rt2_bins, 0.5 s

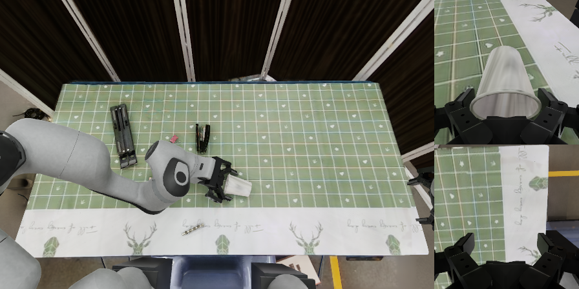R 280 -534 245, 0 0 -100, -100 1 0, 85. L 346 -72 21, -16 -75 -64, -98 21 0, 84. Camera 177 -26 860, 36 2 -93, 4 -100 0

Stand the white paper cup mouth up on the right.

0 128 128 128 128 128 128 0 128 128 128 128 128 128 6
